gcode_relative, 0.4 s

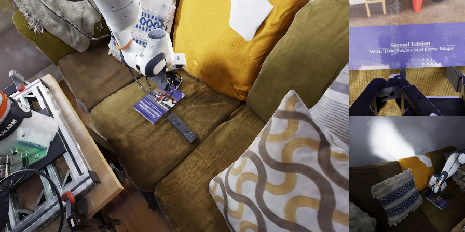R 553 60 152, 8 4 -100, -10 99 3, 60. Camera 253 -470 893, 21 44 -87, 77 -63 -13

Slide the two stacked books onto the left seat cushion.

G91 G1 X-3.4 Y-4.8 Z46.9 A0.4 B0.3 C-0.2 S37.8
